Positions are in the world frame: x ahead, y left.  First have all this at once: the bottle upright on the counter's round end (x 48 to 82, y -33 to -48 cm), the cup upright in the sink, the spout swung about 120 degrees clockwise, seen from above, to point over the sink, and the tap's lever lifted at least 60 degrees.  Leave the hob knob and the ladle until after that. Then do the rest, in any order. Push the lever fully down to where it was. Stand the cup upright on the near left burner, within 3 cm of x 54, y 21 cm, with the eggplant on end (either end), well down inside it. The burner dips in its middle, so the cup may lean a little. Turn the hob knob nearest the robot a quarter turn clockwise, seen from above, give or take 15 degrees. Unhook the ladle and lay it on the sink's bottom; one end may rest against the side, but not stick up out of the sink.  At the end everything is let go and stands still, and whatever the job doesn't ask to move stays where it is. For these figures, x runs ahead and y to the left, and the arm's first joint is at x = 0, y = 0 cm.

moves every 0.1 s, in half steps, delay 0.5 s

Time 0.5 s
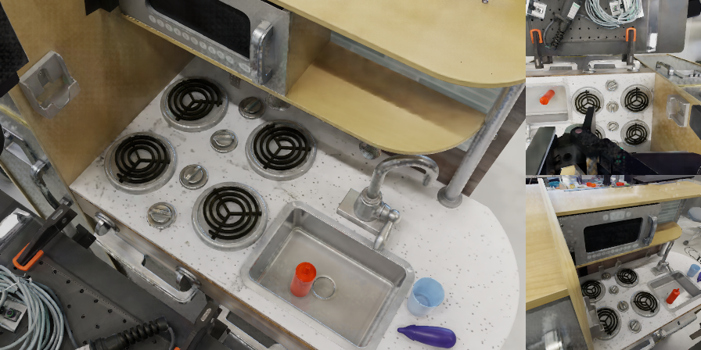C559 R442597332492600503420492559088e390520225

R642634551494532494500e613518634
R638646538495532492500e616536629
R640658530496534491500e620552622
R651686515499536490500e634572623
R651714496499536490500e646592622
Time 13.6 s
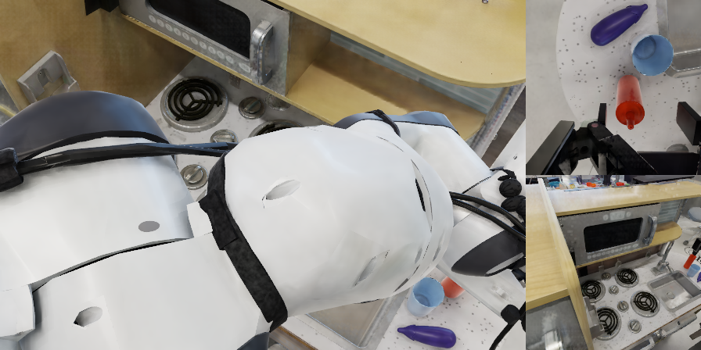C559 R570699325501600501425500566068e479573274

R468480488498484499500
R471478490500488500500
R476476493500490500500
R482474494500492500500
R484474495501494498500
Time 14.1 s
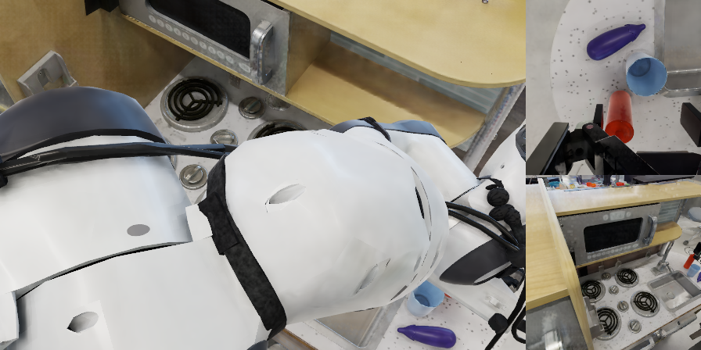C559 R566700323500600500420500560074e479571273

R484474495
R484476495
R482480494
R482488494
R486498496
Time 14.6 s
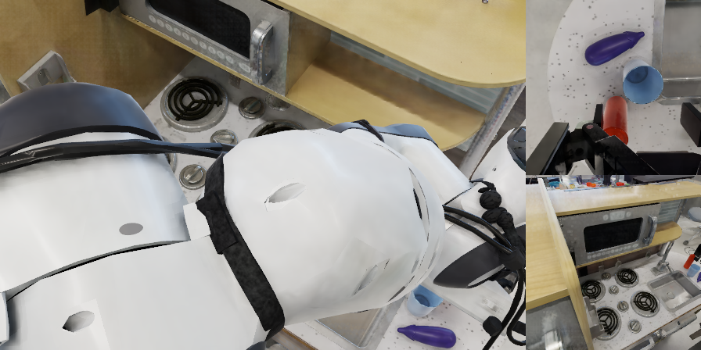C559 R564700322499600499418500557074e478569273

R490504497
R497508501
R502506501
R506504501
R506502501
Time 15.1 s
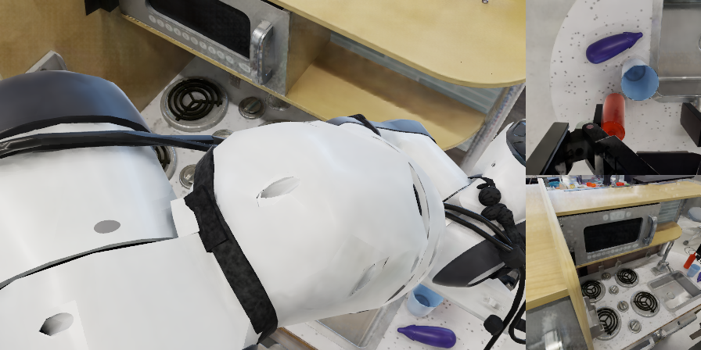C559 R563696321500600500417500556074e477566272

R506502501
R506502501
R506502501
R505502503
R505502503
R505502503
R505502503
R505504503
R503504502
R502506501
R502506501
R499504502
hold
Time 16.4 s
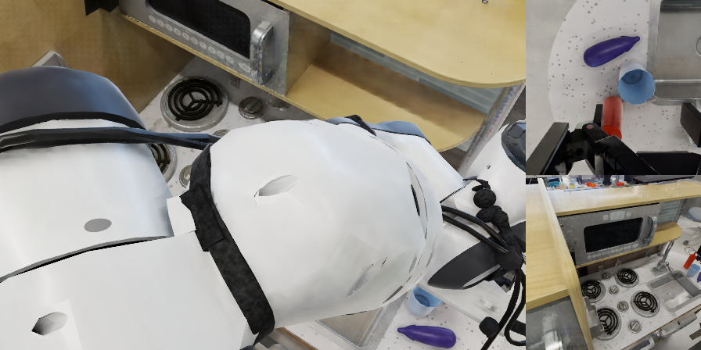C559 R562697321500600500417500555074e477565271

hold
hold
hold
hold
hold
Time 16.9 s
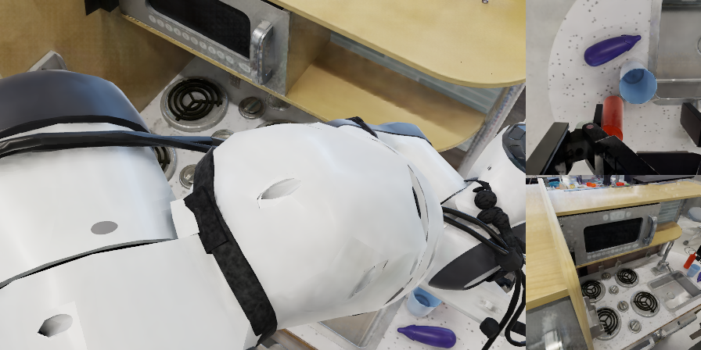C559 R563697321500600500417500556074e477567271

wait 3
R498522499
R497544501
R499566502
R502578504
R509576505
R512566503
R517548503
R517536503
R517528503
R515526502
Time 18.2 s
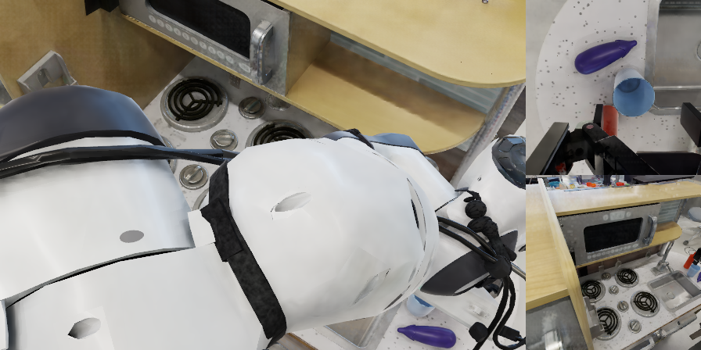C559 R560707322498600500417498555074e479571272

R515526502
R513526501
R513526501
R514524499
R514518499
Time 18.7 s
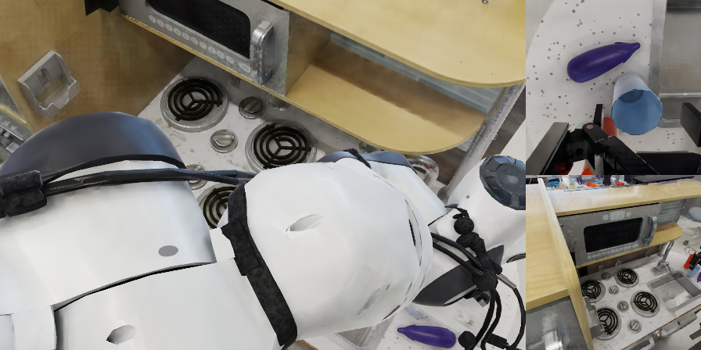C559 R560714322498600500417498555074e480578273

R514512499
R513508501
R512506500
R509504501
R504504500
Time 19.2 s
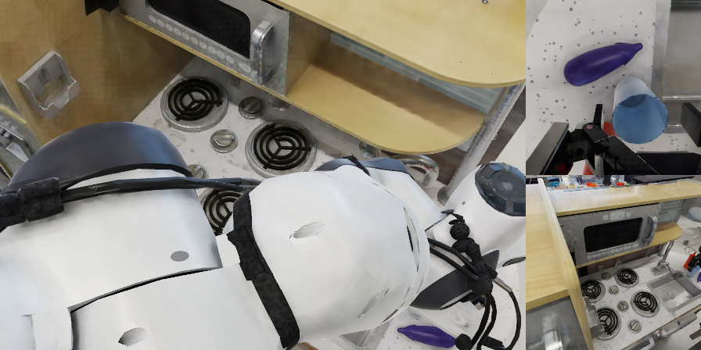C559 R561717322498600500417498555074e481581274

hold
hold
hold
hold
hold
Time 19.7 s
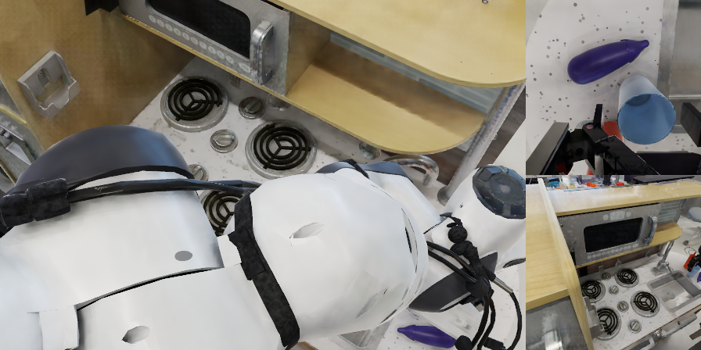C559 R562718322500600500417500555074e481582274

R498500499500500500460
R498498499500500500460
R498500499500500500460
R498500499500500500460
R498500499499500502460
R498500499499500502460
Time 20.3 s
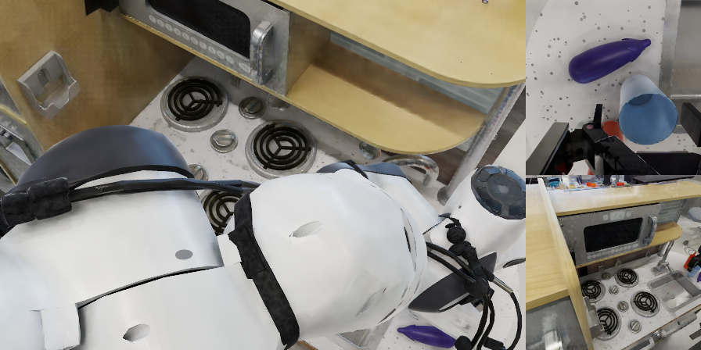C559 R562718322500600500416500555071e481582275

R498500499499500502460
R498500499499500502460
R494476499
R490452501
R461446503
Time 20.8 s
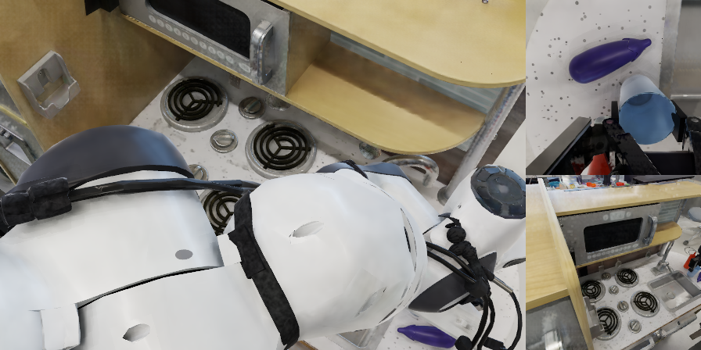C559 R562718322500600500416500555048e481582275

R428442504
R403446503
R385458502
R377468499
R373478495
R401480490
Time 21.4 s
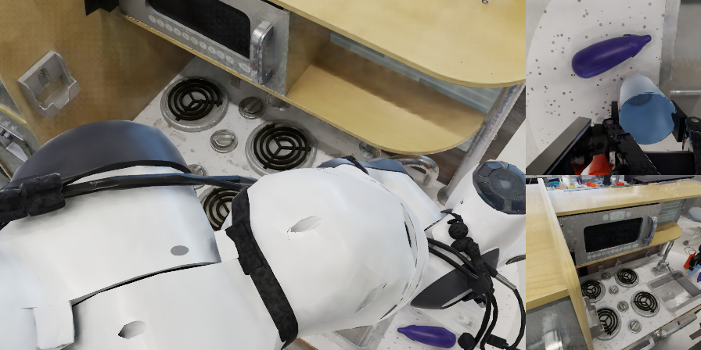C559 R561715323501600500417501555048e480579275

R416502485
R430524484
R434542486
R449558488
R467566492
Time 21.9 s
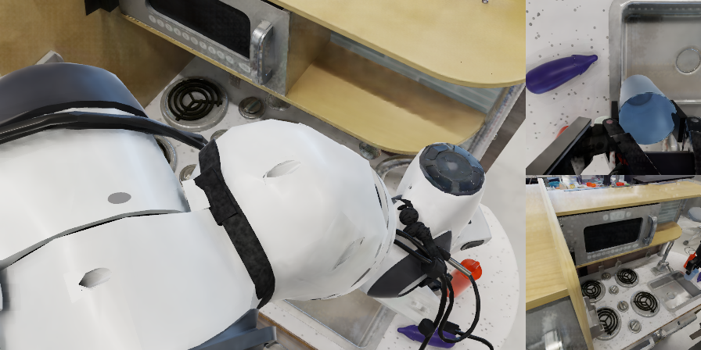C559 R544713326499600500417500555048e477569277

R484566495
R495558497
R503546502
R509538505
R509530505
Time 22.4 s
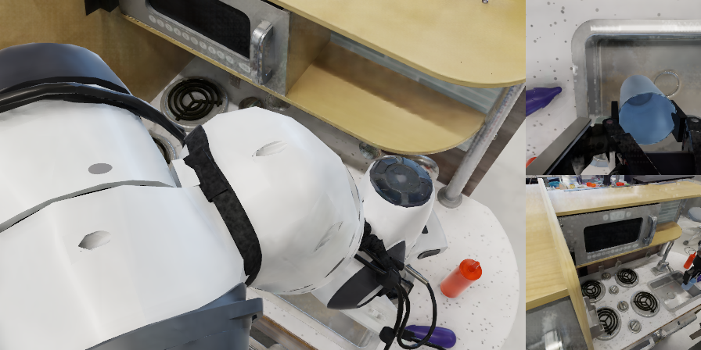C559 R534721325499600499417500555048e476569279

R509526505
R507522504
R507522504
R506520506
R506520506
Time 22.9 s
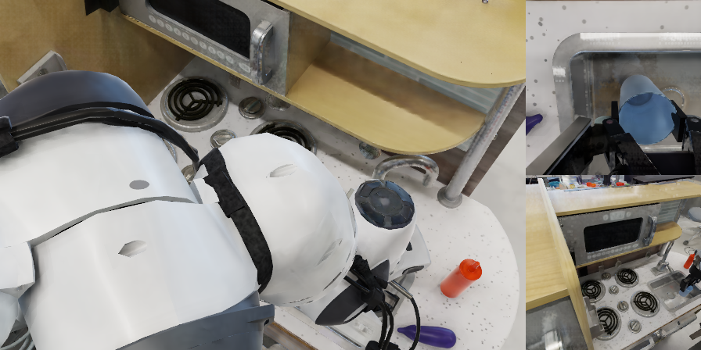C559 R532731324499600499417499555048e477576280

R504514505
R505508503
R505504503
R505500503
R505502503
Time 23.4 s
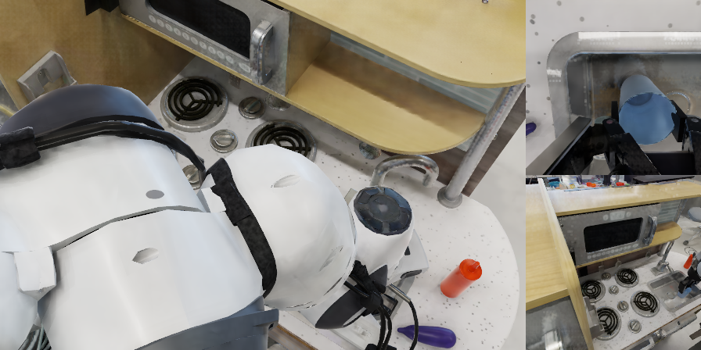C559 R533734324499600499417499555048e478579281

R503502502
hold
hold
hold
hold
hold
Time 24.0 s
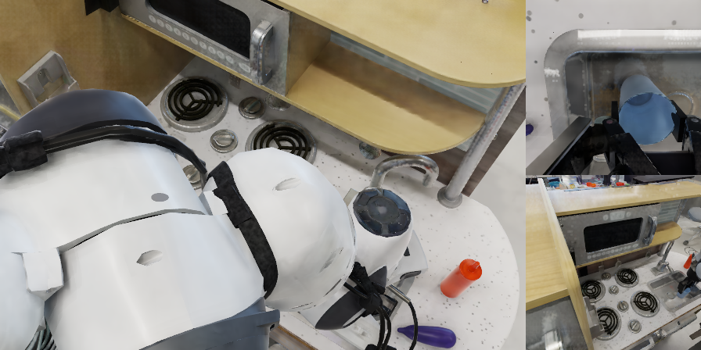C559 R533735324499600499416500555048e478580281

R500500500500500500524
R500500500500500500524
R498500499500500500524
R500500500500500500517
R500480500500500500508
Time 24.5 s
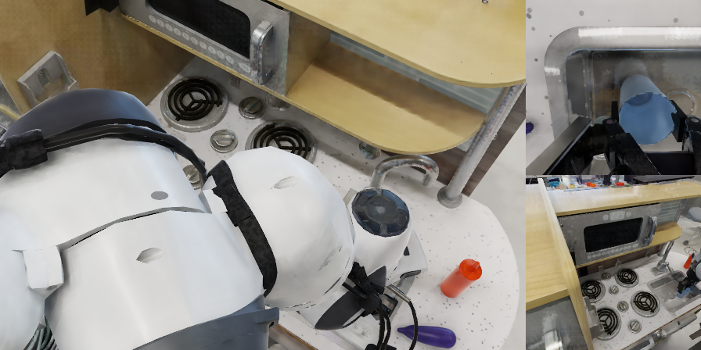C559 R533735325500600499416500555048e478581281

R500460500
R500424500
R497388498
R500366507
R499356513
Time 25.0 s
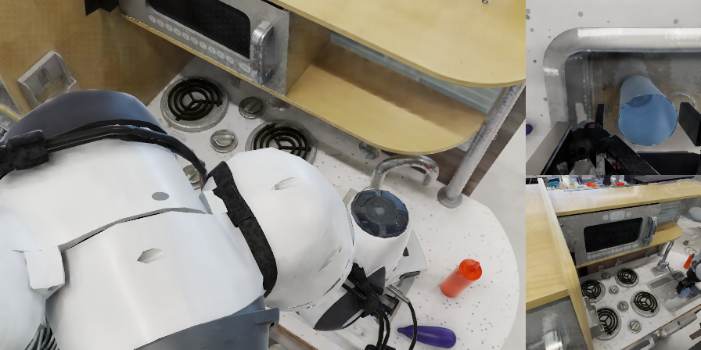C559 R533736325500600499416500555072e478580281

R498380520498500508460
R497408521497500510460
R488444509498500511460
R479470499498502511460
R479484492498502511460
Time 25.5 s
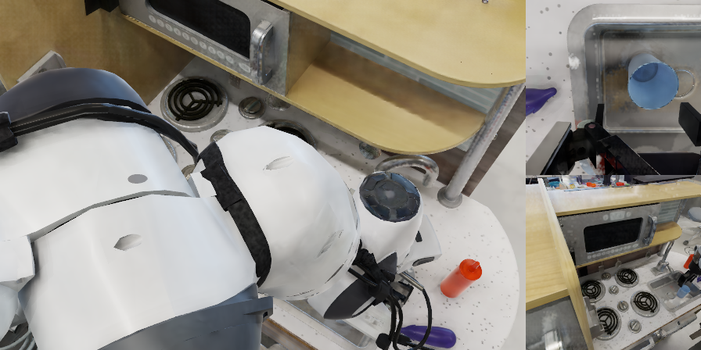C559 R539723328504600501416503555072e476573281

R479488492498502511460
R479488492499502509470
R481488493499502509479
R484486495500502507489
R486486496501500505500
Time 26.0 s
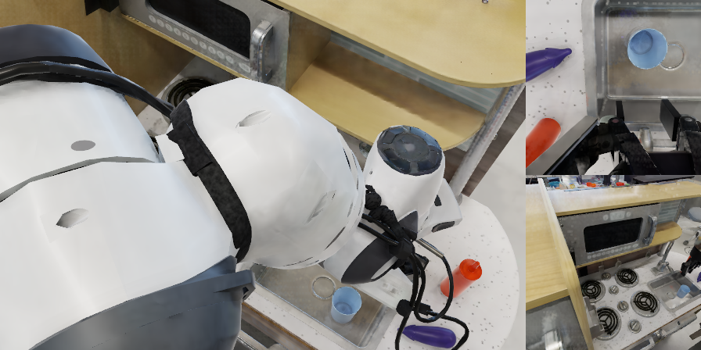C559 R541712332504600500416504554030e474566280

R490488497
R490492497
R493496496
R495500497
hold
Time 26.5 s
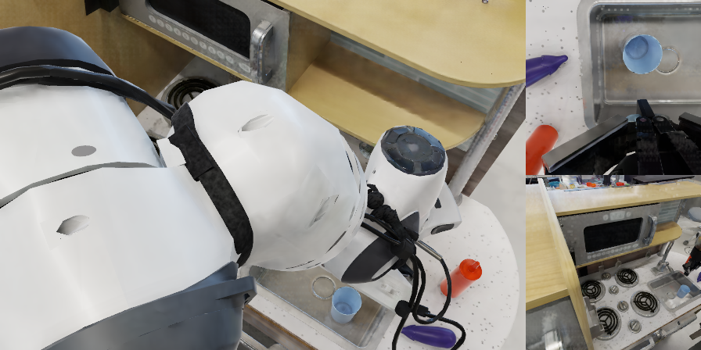C559 R540712331501600500417501556000e474566279

hold
hold
R504500500
R503500502
R503500502
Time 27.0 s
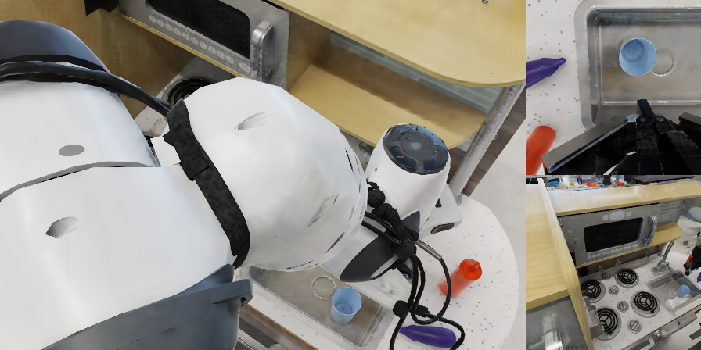C559 R538711330500600500416500555000e474564279

R503500502
R503500502
R503500502
R503502502
R503502502
R503502502
R503502502
R503502502e502504501
R503504502502500501500e502506501
R501508503504500505500e504510500
R500514504508498507500e507514500
R500520504510496511500e510520499
R500526507512496512500e513526498
R501534510515496514500e515534498
R502540513518494513500e518540497
R503542518522494513500e520546498
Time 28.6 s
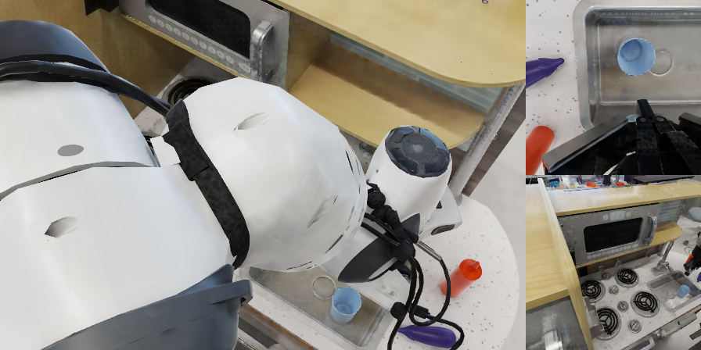C559 R538711331498600502416498555000e474564279

R503544523527494514500e521550496
R505544526530494513500e522552494
R506544529533494510500e521554492
R507542532534494509500e521556492
R509542536535494507500e521558492
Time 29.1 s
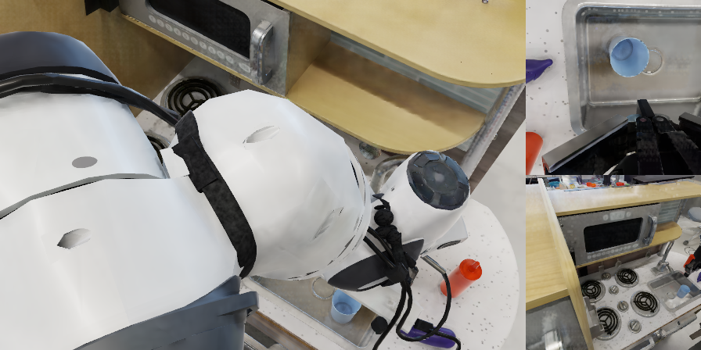C559 R537714331491599512416486552000e475567278

R510540538537496504500e519558491
R513536540538496502500e519558491
R514534539538498499500e518558490
R519532539537500496500e516556489
R521530538536500494500e516556489
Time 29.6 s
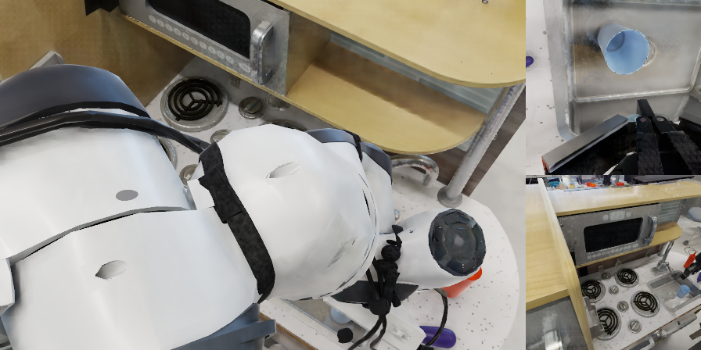C559 R538719334486594531416473546000e478573277

R523528537536502491500e513554489
R524526535532502489500e513552489
R526522531530502488500e511550490
R526520531526502488500e511546490
R525518529523504488500e510544492
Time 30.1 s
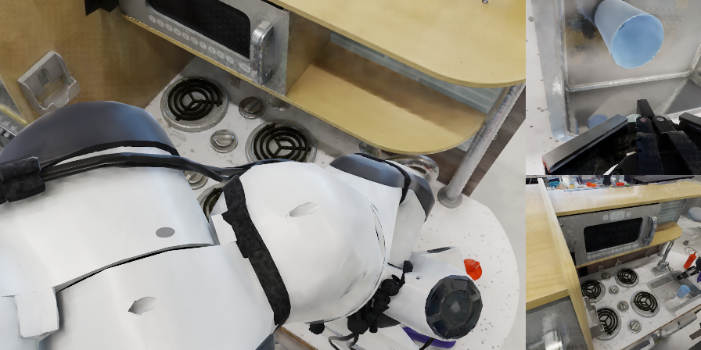C559 R540724338489586550415466540000e480579276

R521516527519504491500e507540492
R519514523518502492500e506536494
R516510521515500495500e505530496
R512508519511500497500e505526496
R509506517507498500500
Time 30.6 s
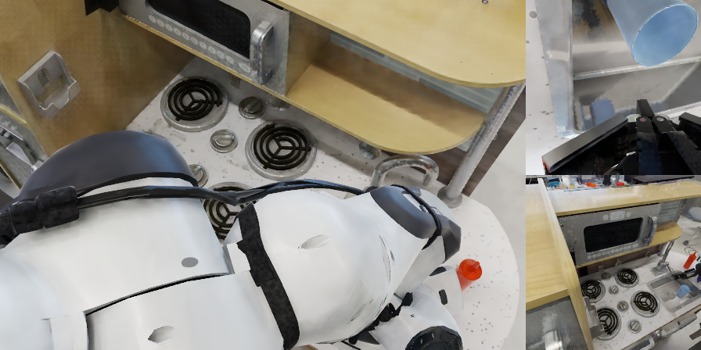C559 R543727340498578562413468538000e481584274

R506506517507498500500
R505506519507498500500
R503508518506498501500
R504508514506500501500
R502508508
